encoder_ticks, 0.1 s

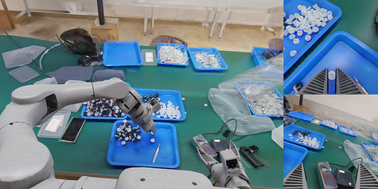R joints -155 6 5 -167 -20 -24 17, 362 -256 182, 93 0 -38, 12 -95 29, 119. L joints 9 40 90 -105 -103 53 29, 528 -18 48, 31 -33 -89, -74 -67 -1, 16. Camera -109 33 852, 75 2 -66, 6 -100 4
283,2115,2106,150,1821,1775,2240,119,2147,2502,3067,859,874,2656,2384,16

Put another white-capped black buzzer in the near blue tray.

283,2115,2106,150,1821,1775,2240,119,2153,2501,3070,859,883,2650,2382,9
